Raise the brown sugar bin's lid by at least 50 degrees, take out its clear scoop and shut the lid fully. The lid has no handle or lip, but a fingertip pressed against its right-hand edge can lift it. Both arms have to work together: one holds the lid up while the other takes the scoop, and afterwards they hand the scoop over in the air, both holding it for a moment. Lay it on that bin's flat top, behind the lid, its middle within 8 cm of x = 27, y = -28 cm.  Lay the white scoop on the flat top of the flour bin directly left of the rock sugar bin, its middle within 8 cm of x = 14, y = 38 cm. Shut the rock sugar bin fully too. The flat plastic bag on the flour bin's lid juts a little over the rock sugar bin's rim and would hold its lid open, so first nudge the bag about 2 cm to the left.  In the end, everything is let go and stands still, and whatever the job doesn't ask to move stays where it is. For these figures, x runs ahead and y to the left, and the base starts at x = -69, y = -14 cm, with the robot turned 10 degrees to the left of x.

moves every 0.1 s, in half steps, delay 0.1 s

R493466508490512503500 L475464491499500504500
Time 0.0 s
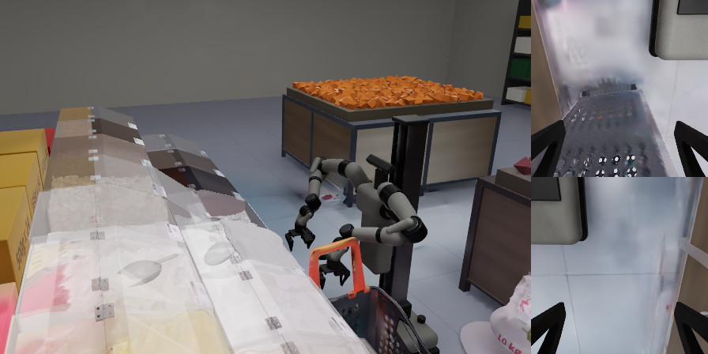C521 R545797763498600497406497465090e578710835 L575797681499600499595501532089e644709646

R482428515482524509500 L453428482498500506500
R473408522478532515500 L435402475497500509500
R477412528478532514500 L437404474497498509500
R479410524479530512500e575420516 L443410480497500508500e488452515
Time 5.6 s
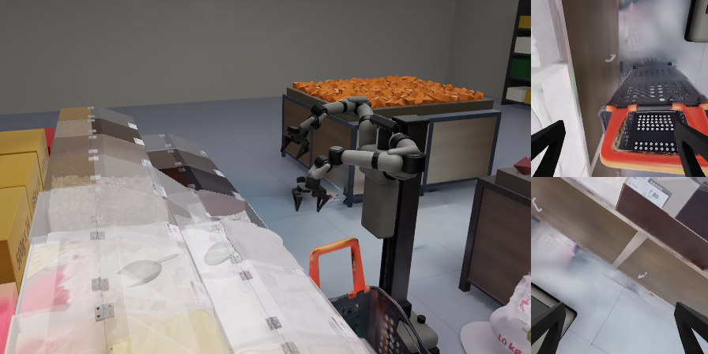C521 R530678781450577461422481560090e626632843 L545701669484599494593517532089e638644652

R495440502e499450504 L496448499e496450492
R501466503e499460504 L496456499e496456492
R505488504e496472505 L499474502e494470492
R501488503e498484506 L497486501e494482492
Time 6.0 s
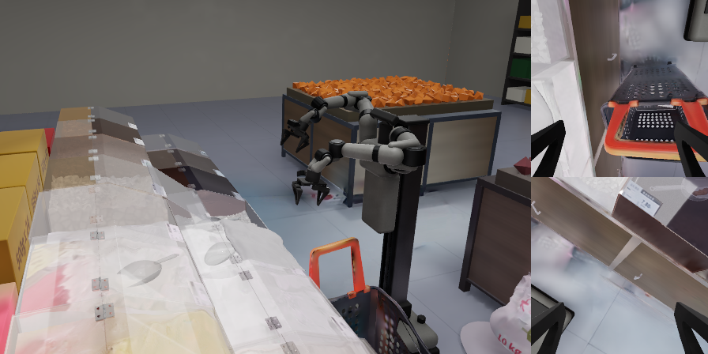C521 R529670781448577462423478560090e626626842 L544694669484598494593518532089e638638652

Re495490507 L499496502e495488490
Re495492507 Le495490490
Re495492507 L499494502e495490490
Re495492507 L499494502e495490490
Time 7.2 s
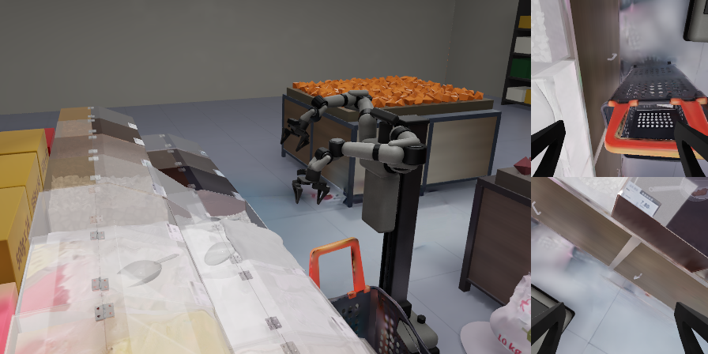C521 R530669781449577461423479560090e626625842 L544694669484599494593517532089e638637652

Re495492507 Le493492489
Re495492507 Le495490490
R498494499e495494509 Le495490490
R498494499e495494509 Le495490490
Le495490490
R500496500 Le495490490
Le495490490
R499496502e495492507 Le495490490
Re495492507 Le495492490
Re495492507 Le495492490
Re495492507 Le495492490
B505498501
B509496501
B513494501
B516492500
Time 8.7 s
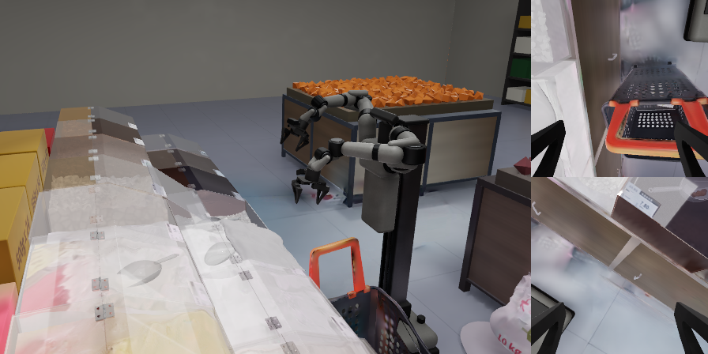C521 R529669781449577461423479560090e625625842 L543694669484598494593517532089e637637652

B517491500
B518491501
B518491501
B518491501
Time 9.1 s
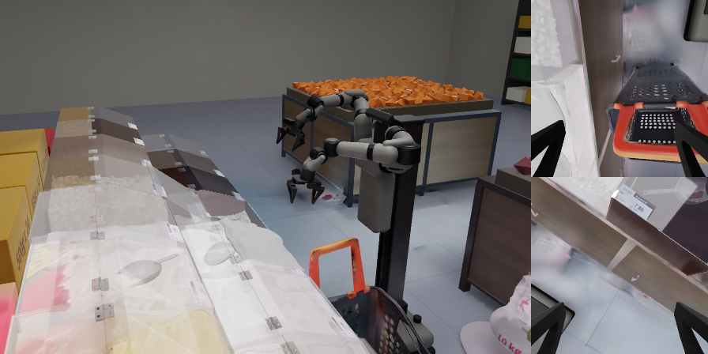C521 R524669782449577461423479560090e620625843 L539694669484598494593517532089e632637652

B518491501
B518491501
B517491501
B517491501
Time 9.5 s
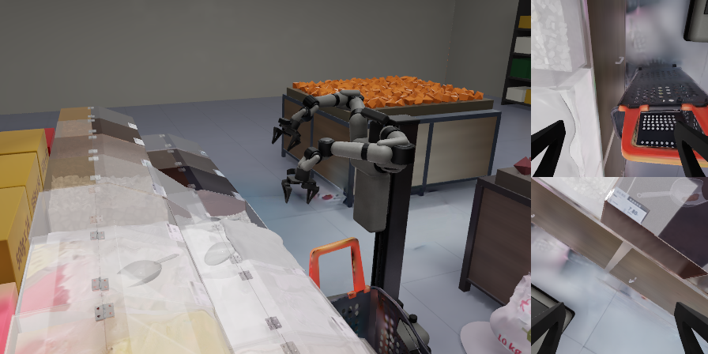C521 R519669782449577461423479560090e615625843 L534694670484598494593517533089e627637653

B517491501
B518491501
B518491501
B518491501
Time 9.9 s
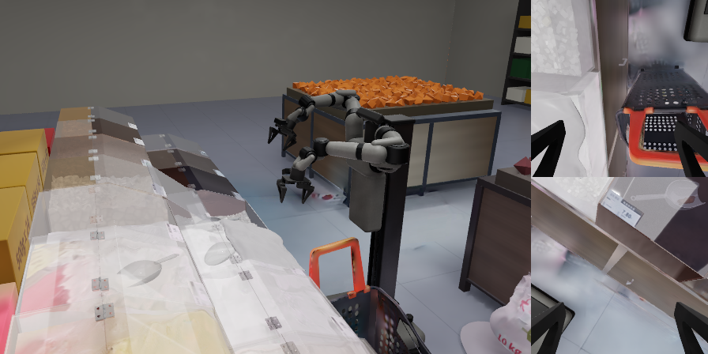C521 R514669782449577461422479559090e610625844 L529693670484598494593517533089e622637654

B518491501
B517491501
B517491501
B517491501
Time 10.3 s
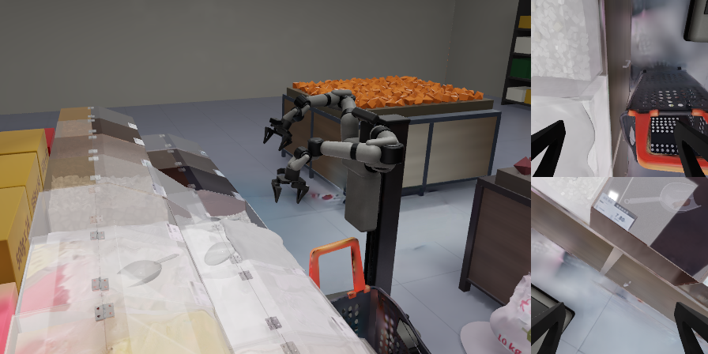C521 R509669783449577461422479559090e605625845 L524693671484598494593517533089e617637654

B517491501
B518491501
B518491501
B518491500
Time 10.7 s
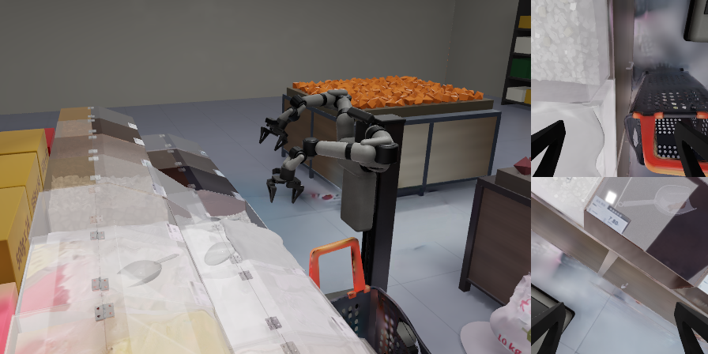C521 R504669783449577461422479559090e599625845 L519693671484598494593517533089e613637655

B518491501
B518491501
B517491501
B517491501
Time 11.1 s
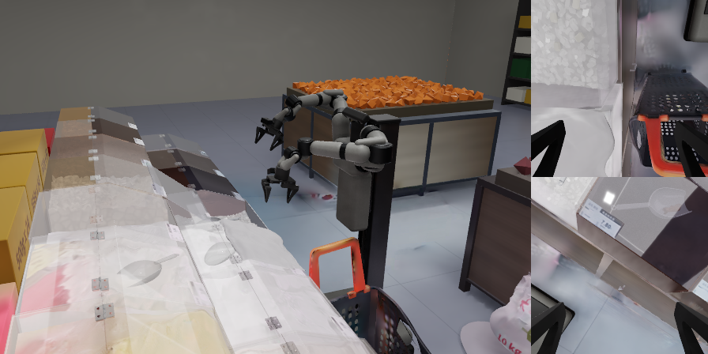C521 R498669784449577461422479559090e594625846 L514693671484598494593517533089e608637655

B517491501
B517491501
B518491501
B518491501
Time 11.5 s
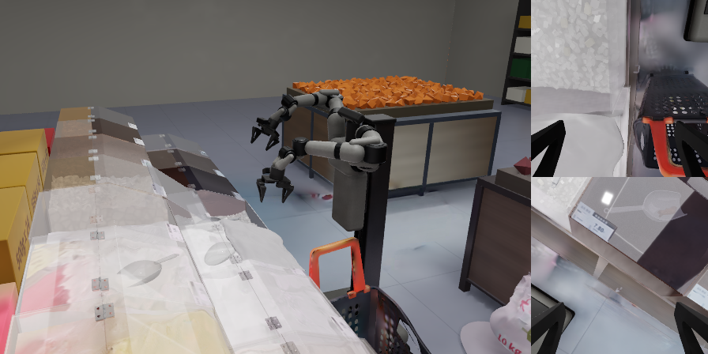C521 R493669784449577461422479559090e589625846 L509693672484598494593517533089e603637656

B518491501
B518491501
B518491501
B517491501
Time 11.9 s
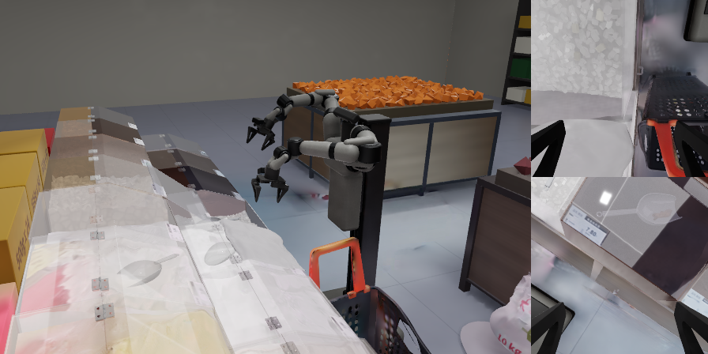C521 R488669784450577461422479559090e584625847 L504693672484598494593517533089e598637657

B517491501
B517491501
B517491501
B518491501
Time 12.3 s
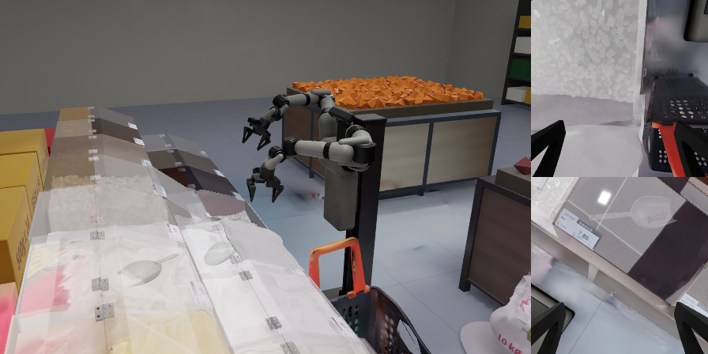C521 R483669785450577461422479559090e579625847 L499693673484598494593517534089e593637657

B518491501
B518491501
B518491501
B518491501
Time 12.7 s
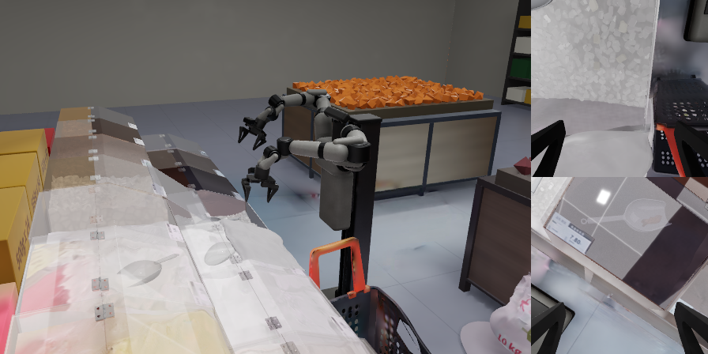C521 R478669785450577460422479558090e573625848 L494694673484598494592517534089e588637658

B517491501
B517491501
B517491501
B517491501
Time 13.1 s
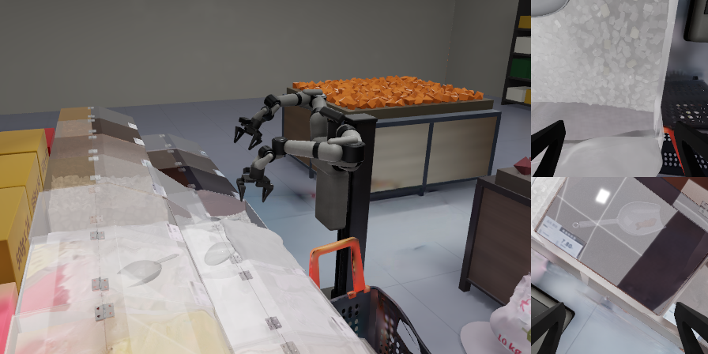C521 R473669785450577460422479558090e568625848 L489694673484598494592517534089e583637658

B518491501
B518491501
B518491501
B518491501
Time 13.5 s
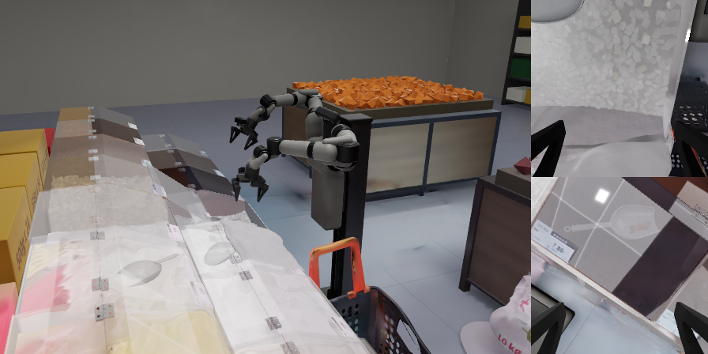C521 R468669786450577460421479558090e563625849 L485694674484598494592517534089e578637659

B517491501
B517491501
B517491501
B518491501
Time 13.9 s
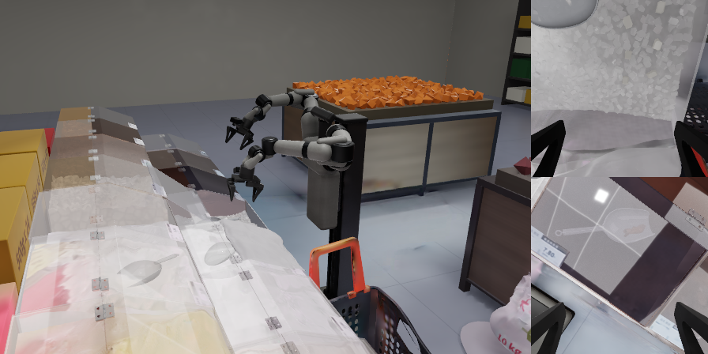C521 R463669786450577460421479558090e558625849 L480694674484598494592517534089e573637659

B513494500
B509496500
B505498500
hold
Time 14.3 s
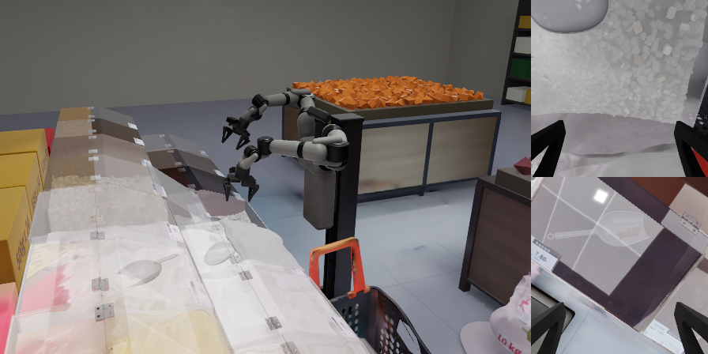C521 R459669786450577460421479558090e554625850 L476694674484598494592517534089e570637659

hold
hold
hold
L510508480500500500472
L519516460500500500472
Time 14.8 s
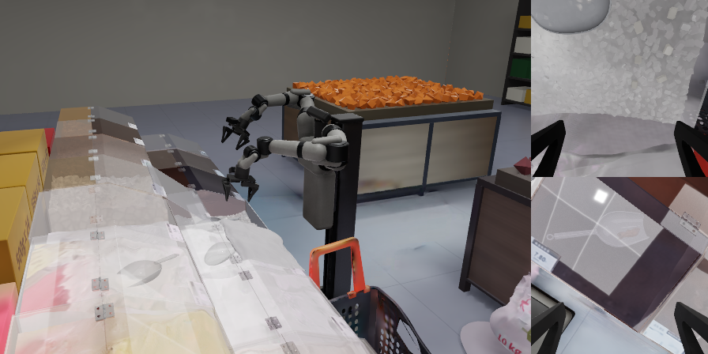C521 R459669786450577460421479558090e553625850 L476694674484599494593517534083e570637659

L525524445500498500460
L527524444500498500475
L526526448500500500461
L527526446500498500475
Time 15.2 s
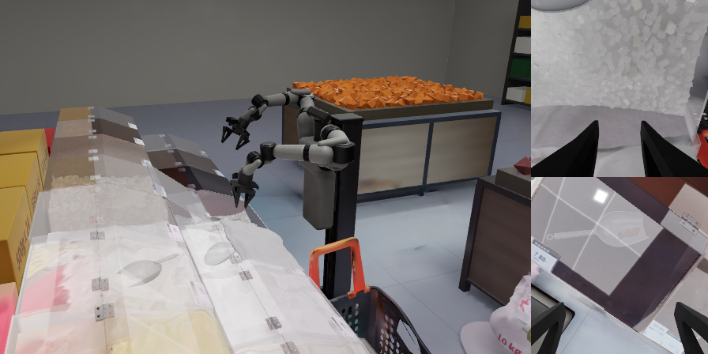C521 R459669786450577460421479558090e553625850 L479698666483598494593518533028e575637658

L522530453500498500478
L519532462500498500493
L514532473
L512530479
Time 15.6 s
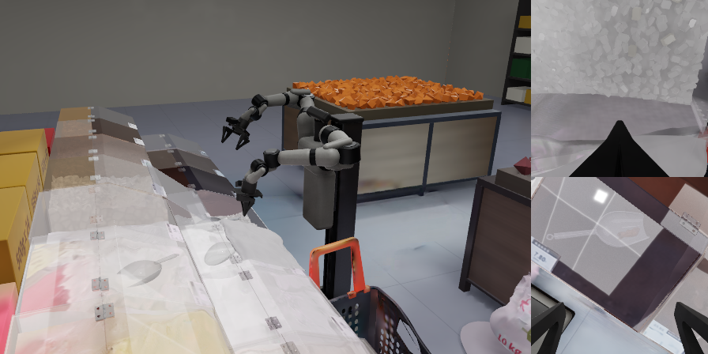C521 R459669786450577460421479558090e553625850 L483703658483598494593518533000e580638658

L511518476
L510508474
L509502469
L509500471
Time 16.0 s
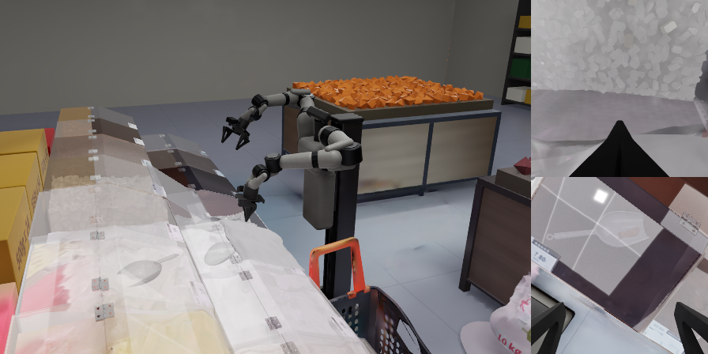C521 R459669786450577460421479558090e553625850 L485706654483598495593517534000e581639658

L510500474
L507498477
L506498479
L503498486
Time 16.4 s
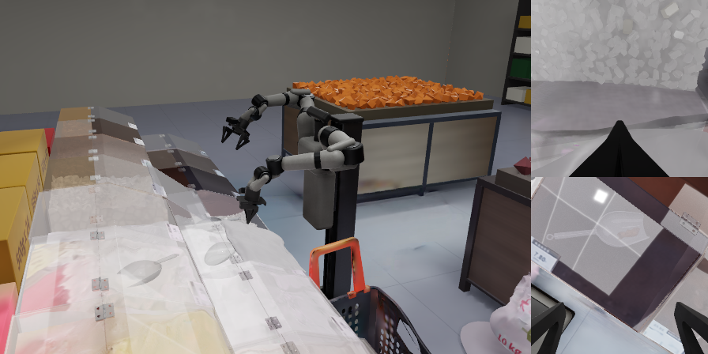C521 R459669786450577460421479558090e553625850 L486707650484599495593517533000e583638658

L503498486
L503496486
L504496482
L504496482
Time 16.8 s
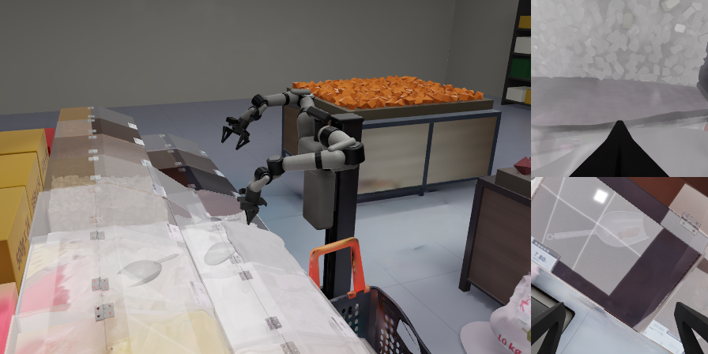C521 R459669786450577460421479558090e553625850 L487707649484599495593517533000e583638658

L503498486
L501496492
L500496494
L500496494
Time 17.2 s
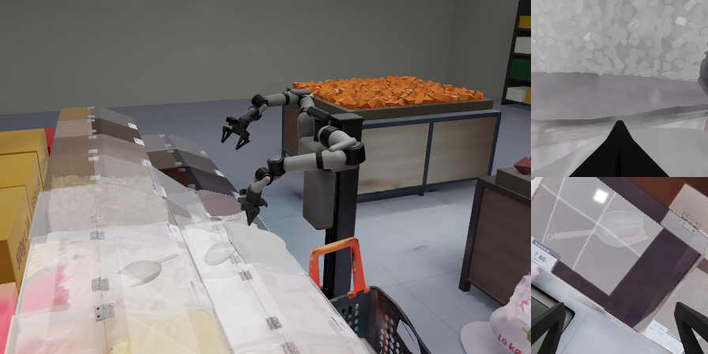C521 R459669786450577460421479558090e553625850 L488707647484599495593517533000e584638658

L500496494
L500496494
L500496494
L500496496
L500496496
L500496496
L500496496
L499496497
L499498497
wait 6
L492494522
L482492547
L474468576502508501514
L466446596504518501510
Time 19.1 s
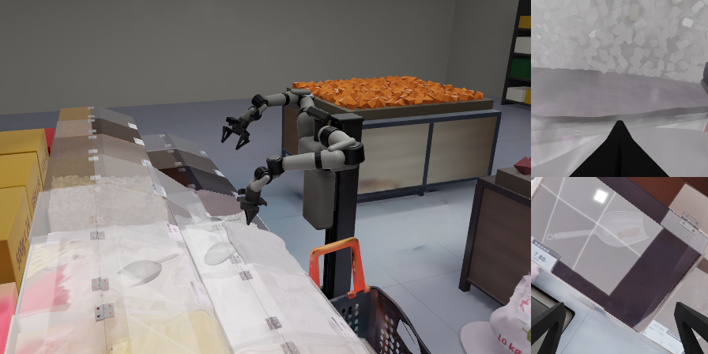C521 R459669786450577460421479558090e553625850 L486706649483598492591519536000e583638658

L473464582508530501510
L480488559509540504500
L491510546510542502500
L492514538510540502500
